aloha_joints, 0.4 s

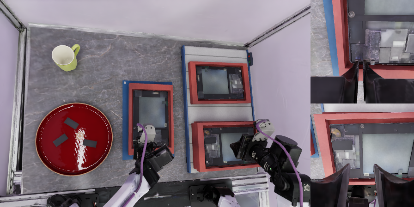R joints -6 68 77 -70 -3 -5, 241 -323 226, 49 1 -87, 1 -100 0, 39. L joints -57 100 65 -39 -27 -53, 234 42 49, 51 4 -86, 2 -100 -4, 4. Camera 307 171 900, 13 -23 -96, -1 -97 23
[-0.986, 1.753, 1.136, -0.679, -0.470, -0.928, 0.05, -0.113, 1.187, 1.340, -1.223, -0.049, -0.089, 0.47]

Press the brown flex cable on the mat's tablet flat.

[-0.951, 1.799, 1.164, -0.620, -0.461, -0.877, 0.04, -0.113, 1.187, 1.340, -1.223, -0.049, -0.089, 0.47]
